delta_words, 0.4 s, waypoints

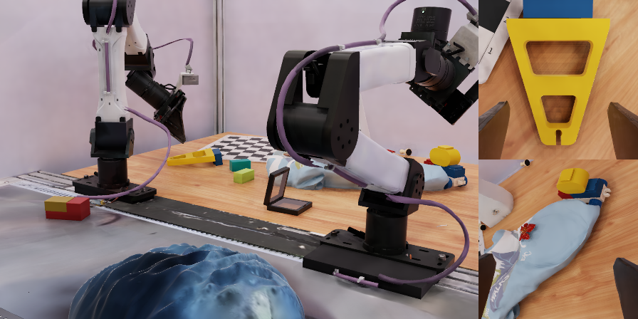R 368 131 1059, 57 20 80, 60 56 -57, 87. L -150 282 1483, 76 65 10, 14 -1 -99, 74. Camera 365, 0 23 97, 100 0 0

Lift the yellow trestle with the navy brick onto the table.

R right 0 L left 10 down 63 near 1 tipleft 1 close 1
